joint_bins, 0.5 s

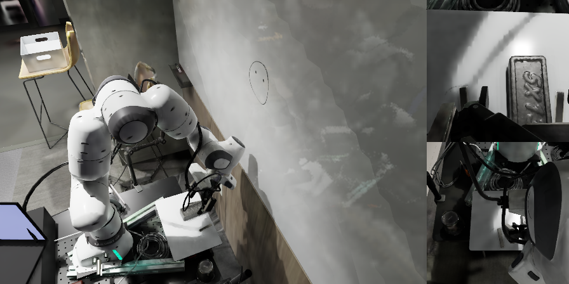R joints -4 15 9 -135 -4 114 3, 341 24 109, -58 -6 -81, -8 100 -1, 89. Camera 153 -658 1107, 28 69 -67, 93 -38 0

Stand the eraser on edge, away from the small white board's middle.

130 133 128 128 128 132 130 254
